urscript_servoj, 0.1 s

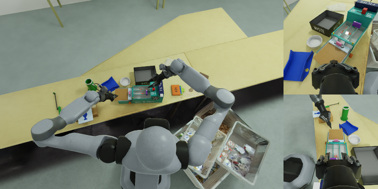R joints 34 57 -67 76 53 -25 -65, 533 27 221, -7 64 -76, 100 10 0, 45. L joints 117 7 -63 -109 -69 25 17, 477 287 104, 46 -44 -77, -70 -71 -2, 0. Camera -95 41 1249, 46 3 -89, 6 -100 0
servoj([0.5893, 0.9980, -1.1727, 1.3292, 0.9167, -0.4356, -1.1322]) # right
rq_move(128) # right
servoj([2.0363, 0.1246, -1.1011, -1.8971, -1.2005, 0.4319, 0.3042]) # left
rq_move(255) # left

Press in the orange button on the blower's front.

servoj([0.5822, 1.0179, -1.1782, 1.3242, 0.9225, -0.4355, -1.1113]) # right
rq_move(129) # right
servoj([2.1256, 0.0273, -1.0252, -2.0862, -1.1804, 0.2565, 0.0763]) # left
